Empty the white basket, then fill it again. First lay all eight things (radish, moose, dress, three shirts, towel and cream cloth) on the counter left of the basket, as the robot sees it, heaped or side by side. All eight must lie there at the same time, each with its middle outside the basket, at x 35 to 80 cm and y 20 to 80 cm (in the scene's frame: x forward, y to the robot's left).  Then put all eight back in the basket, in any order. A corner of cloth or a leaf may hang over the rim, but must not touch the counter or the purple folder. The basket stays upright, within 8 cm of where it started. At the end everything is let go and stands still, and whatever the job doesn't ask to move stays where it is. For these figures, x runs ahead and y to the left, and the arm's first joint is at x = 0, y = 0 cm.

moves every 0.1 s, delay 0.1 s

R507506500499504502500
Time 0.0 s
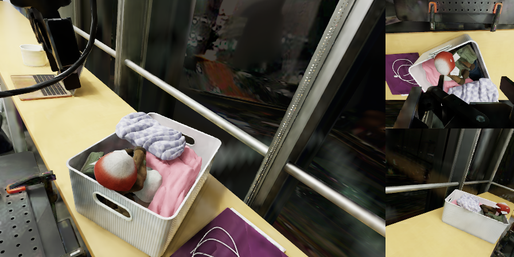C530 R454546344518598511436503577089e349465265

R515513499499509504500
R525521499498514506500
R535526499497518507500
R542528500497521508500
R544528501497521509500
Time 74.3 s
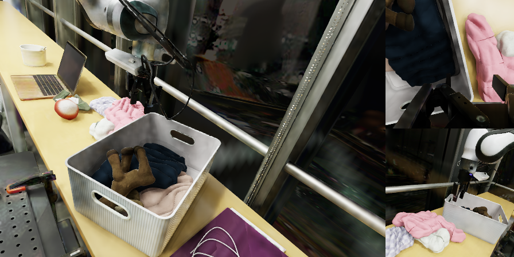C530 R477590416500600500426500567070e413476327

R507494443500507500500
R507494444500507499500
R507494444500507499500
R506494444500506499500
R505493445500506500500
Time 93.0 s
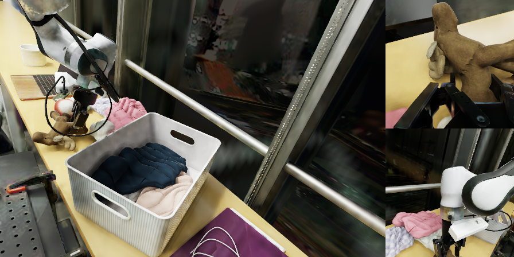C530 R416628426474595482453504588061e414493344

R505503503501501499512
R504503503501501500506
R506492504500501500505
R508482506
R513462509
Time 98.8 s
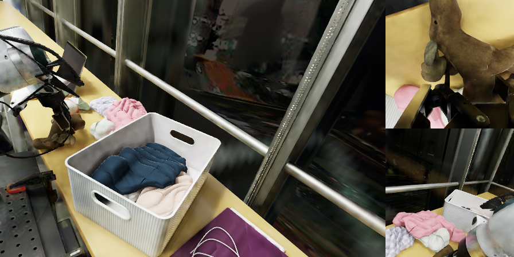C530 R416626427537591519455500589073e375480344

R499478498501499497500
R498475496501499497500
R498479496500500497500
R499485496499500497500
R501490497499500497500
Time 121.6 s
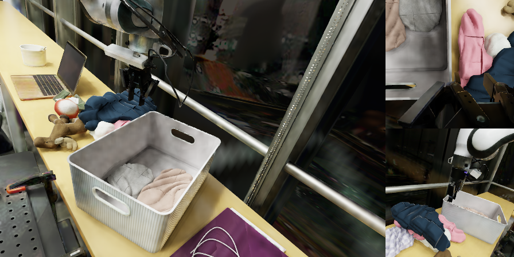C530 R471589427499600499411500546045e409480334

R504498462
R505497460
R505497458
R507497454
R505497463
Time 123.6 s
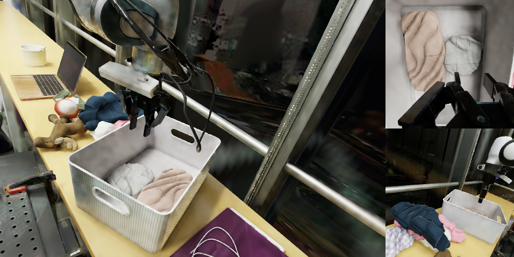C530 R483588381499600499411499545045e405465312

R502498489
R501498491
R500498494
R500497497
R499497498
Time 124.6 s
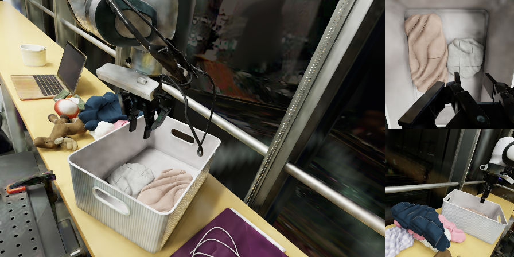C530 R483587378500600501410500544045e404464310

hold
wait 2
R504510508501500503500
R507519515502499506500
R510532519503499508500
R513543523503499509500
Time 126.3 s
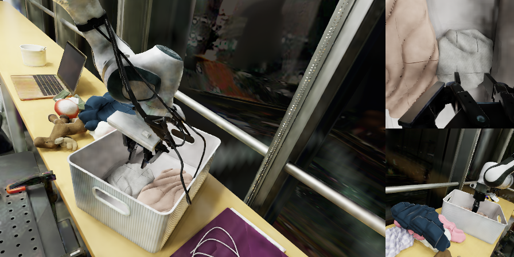C530 R483622385489599506411487543045e420479325

R499541511
R501534511
R501528511
R502525511
R502519510
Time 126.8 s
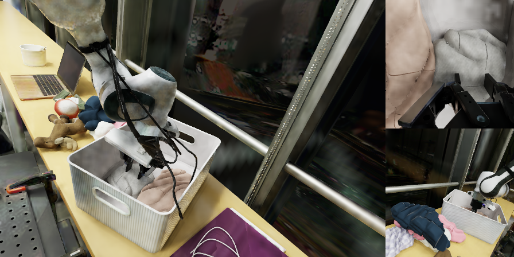C530 R482633385489599506411488543045e424485328

R502514510
R502510509501499502460
R502508508501499502460
R501507507500500501460
R500505504500500501468
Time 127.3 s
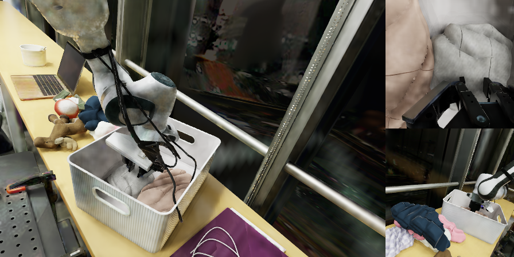C530 R482636387488599506411487543023e426488330

R499502502499500501478
R499500501499500501487
R499498499499500501491
R498498499499500501491
R498498498500500500491
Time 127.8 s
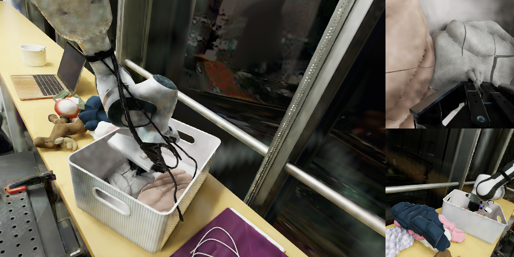C530 R482637388487599506410486542010e427489330

R499499498
R499499498
R499499498
R499499498
R499490498
R499481499
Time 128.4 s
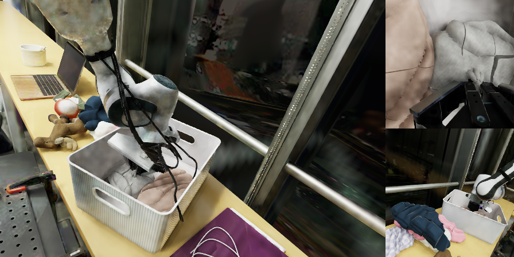C530 R482637388487599506411486542010e426488330

R499462499
R498446498
R497430496
R496420494
R495416491
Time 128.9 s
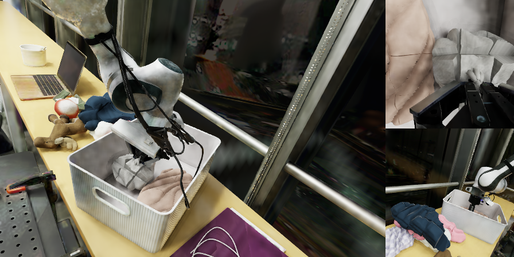C530 R483620391487599508410484541010e421481325

R495416488497501499491
R495418487497501499491
R496421488497501499491
R497423489497501498491
R499424490497501498491
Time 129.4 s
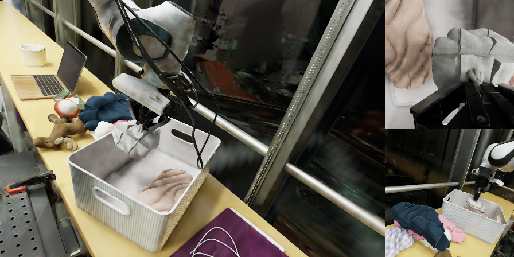C530 R482590390486599508410484541010e411470316

R500434492497501498491
R502444494498502498491
R503466494498502499491
R503484495497501499491
R504496495497501499491
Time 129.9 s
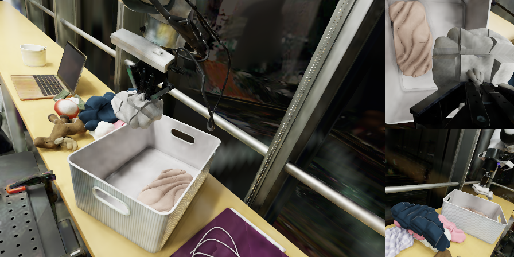C530 R481570389486599508410484541009e405464310

R504500496497501499491
R505500497497501499491
R505500497497501499491
R505500498
R504500500
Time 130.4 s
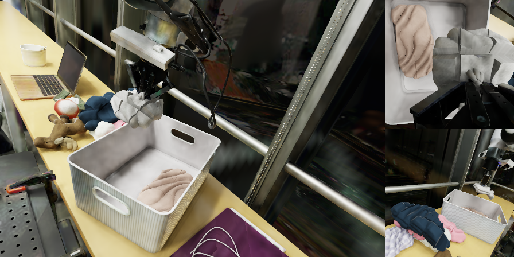C530 R482570388487599506410485542009e404464310

R502500502
R501501502
R500501502
hold
hold
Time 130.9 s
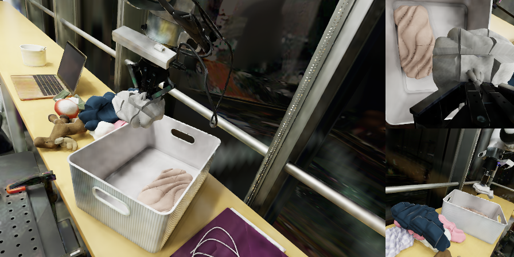C530 R482570388487599506411486542009e405465310

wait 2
R487499502500502499491
R474499504499505498491
R460499505499507497491
R450499504499507496491
R445498502500508495491
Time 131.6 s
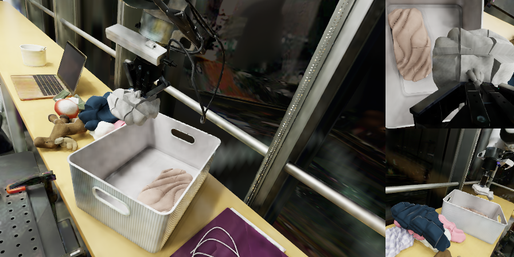C530 R475571391488599504413487548009e402464310

R457497498501506495491
R457498497501506495491
R456499496500507495491
R452500498500508495491
R459500498500507495491
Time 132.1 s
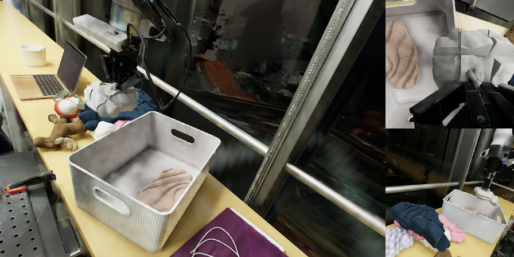C530 R459570394491600502417492555009e394461306

R459504498501507495491
R458508498500508494491
R455512498500510494491
R462510497500508495491
R465517497501506495491
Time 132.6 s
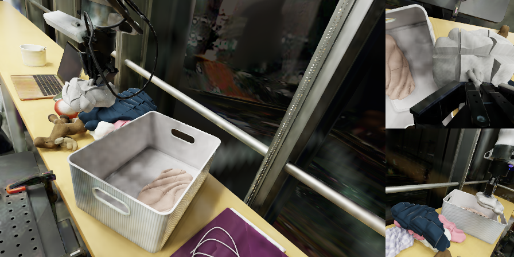C530 R444573396496600499423497563009e389459304

R468524496501505495491
R467531496501506496491
R473526496501504497491
R479531497502503497491
R486537498502501498491
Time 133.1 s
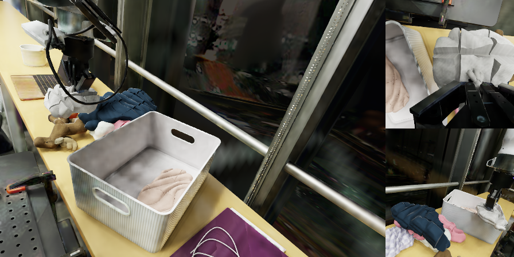C530 R434581397499600498427500568009e388459305

R488546498
R490540497
R492542498
R495543499
R496547499
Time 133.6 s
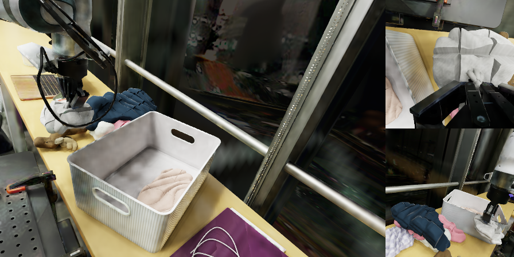C530 R431596397499600499427501568009e391461311

R496539498
R497541499
R499542500
R500546501
R501538500
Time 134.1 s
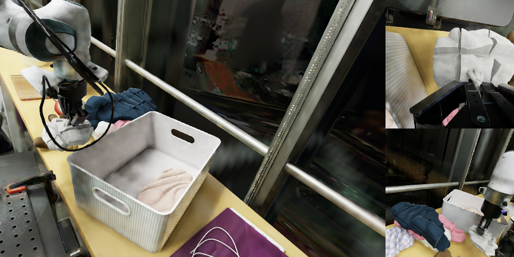C530 R431611397500600499427501568009e397466319

R502540502
R505541505
R506540508
R505537508
R504533507
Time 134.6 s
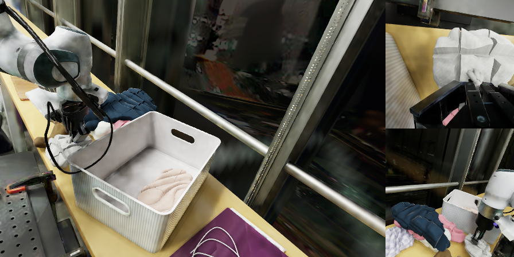C530 R432626397500600498427501568009e403472328

R502527506
R501523505
R501515504502500499527
R500508502502500499527
R500503502502500499526
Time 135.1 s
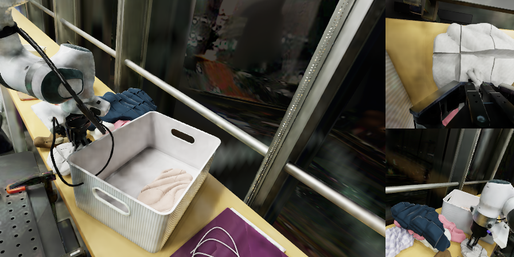C530 R433634398500600498427501568020e406478334

R499500501502501499517
R499499501502501499508
hold
hold
R499500497
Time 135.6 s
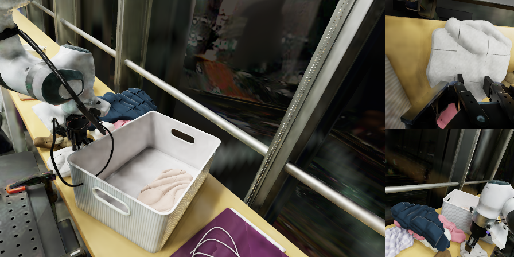C530 R433634400500600500427500568037e406478334

R499501496
R499500496
R499500497
hold
R500486500
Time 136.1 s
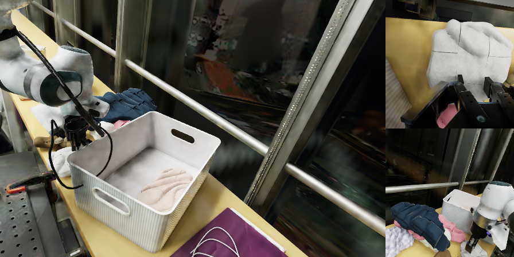C530 R433635399500600500427500568037e406477333

R500473500
R502451499
R503432496
R508419492
R512414488
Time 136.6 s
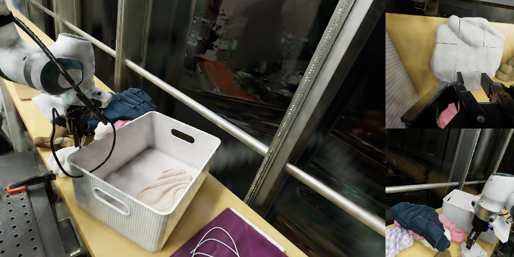C530 R435621401503600501428501569037e402472327

R516415485499499503500
R518419484499498503500
R514433486500498503500
R510444490500498504500
R503465495500498504500
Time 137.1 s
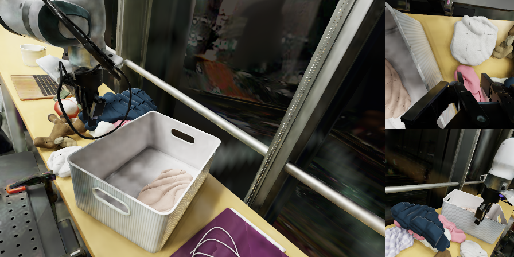C530 R444593396504600500428502570037e394462312

R498481498499498504500
R495492501499498504500
R494497502499497504500
R494497503500497504500
R495497503500498504500
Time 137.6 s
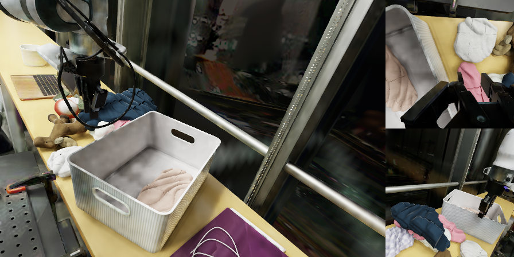C530 R445589395503600500428502569037e392460308

R496497503500498504500
R499497503
R500498502
hold
hold
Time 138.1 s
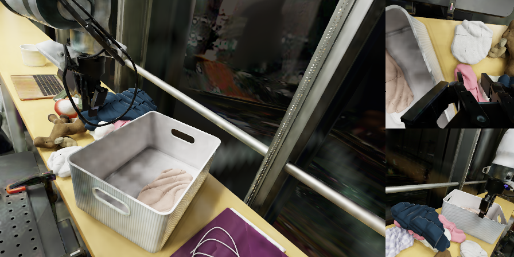C530 R444588396500600500427500568037e392460308

hold
hold
hold
hold
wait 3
R513500495500498499524
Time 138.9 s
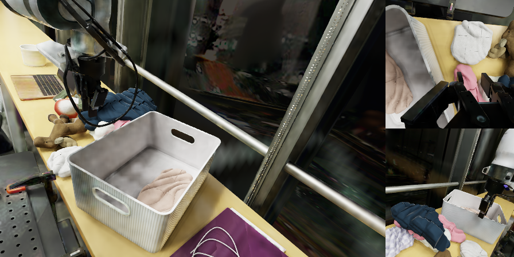C530 R443589396500600500427500568037e393461308

R525500490500496499524
R538500484500494499521
R546500481500493499512
R549500480500492500500
R537501485499493500500
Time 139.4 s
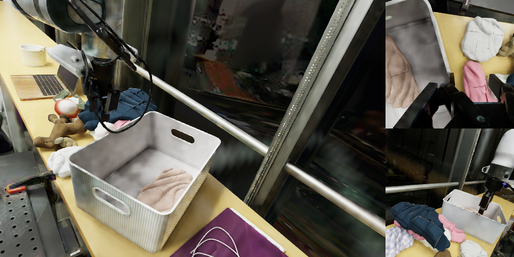C530 R456588390500600501422500563060e395461308

R535501486499493500500
R535501486499492500500
R540500484499491500500
R535500486499493500500
R537500485499493500500
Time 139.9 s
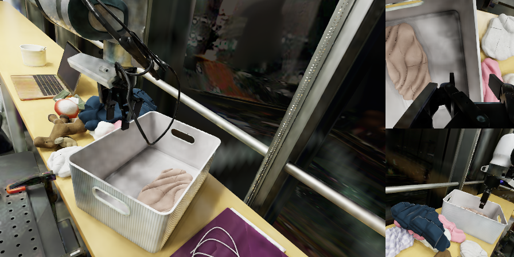C530 R469588384500600501417500556060e400462308

R538500485500492500500
R542500483500491500500
R535500486499493500500
R536501485499493500500
R535501487499493500500
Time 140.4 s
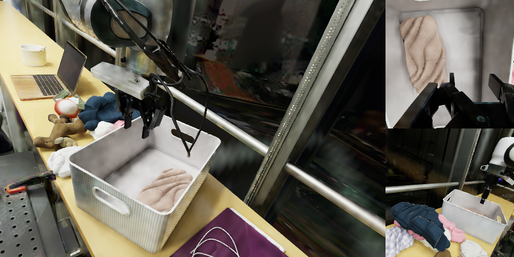C530 R483588378500600501412500548060e405464309

R534500488499493500500
R532500488499494500500
R525500491500495500500
R521501493500496500500
R517501495500497500500
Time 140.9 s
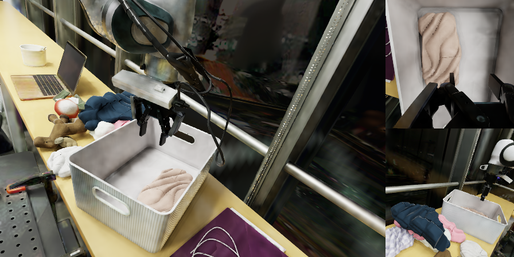C530 R494588374500600501409500542060e409466310

R514500495499497500500
R512500496
R511500496499497500500
R511500495
R512500495
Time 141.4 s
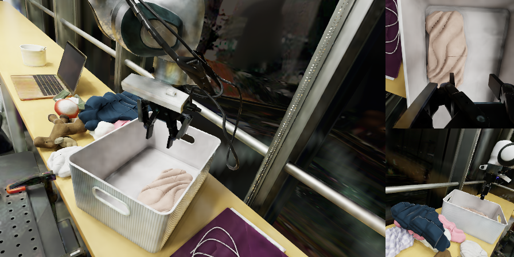C530 R498588373500600501408500539060e411467310

R511500495
R508500496
R505500497
R503500498
R502499499
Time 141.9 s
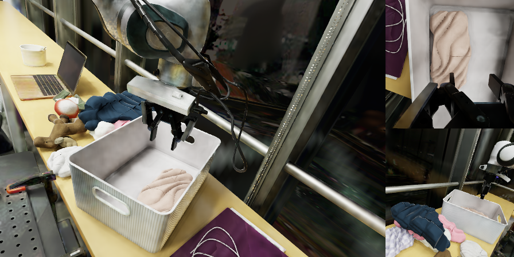C530 R500588372500600501408500539060e413468310

R502499499
hold
hold
hold
hold
hold
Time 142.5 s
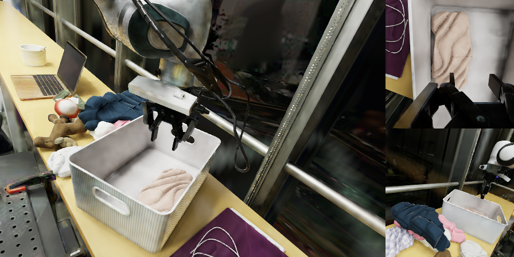C530 R501588371500600500408500538060e413468310

hold
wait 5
R499511500
R499523500
R499537500
R501547501
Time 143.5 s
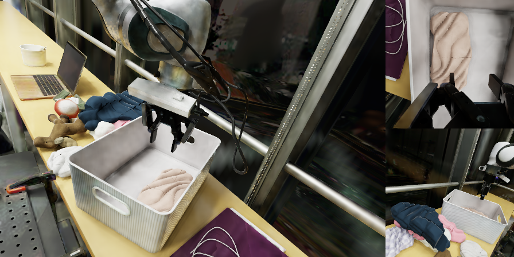C530 R500592371499600499408499538060e415470312

R501550501
R500552500
R500551500
R500549500
R500549500
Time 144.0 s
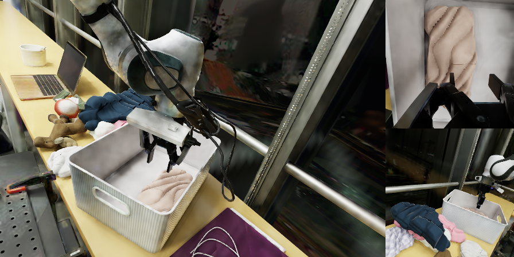C530 R500611371499600499408499538060e422476317

R500549500
R500545500
R501540501
R502535501
R503527502
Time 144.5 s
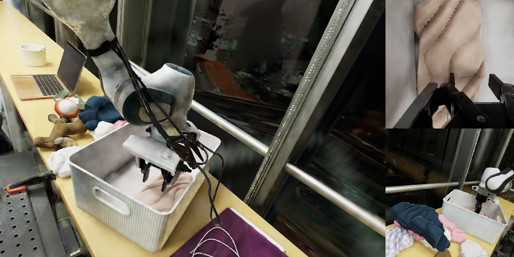C530 R499628371498600499408499538060e428484321

R504523503
R505520503
R505519503
R504513503
R504508503
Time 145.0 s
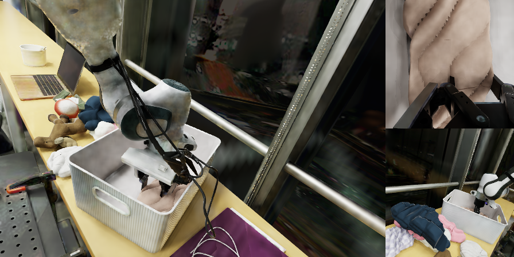C530 R499636371498600499408499538060e431488323

R504503503502499498460
R504500502502499498460
R503500502502499498460
R502500502501499498460
R501500501501500499462
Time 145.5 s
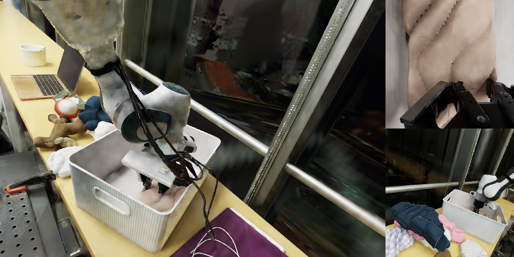C530 R500636371499600500407500538029e431489324

R500501500501500499471
R500501499501500499478
R500501499500500500479
R499501498500500500480
R499501499500500500480
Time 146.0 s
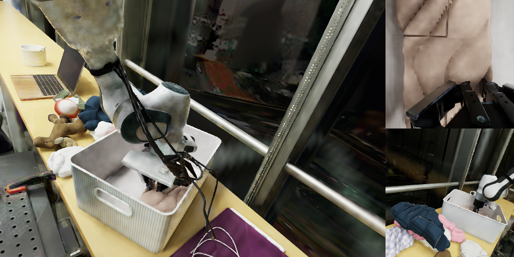C530 R500636372500600500408500538020e432489324

hold
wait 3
R499492498
R499483498
R499466498
R499449499
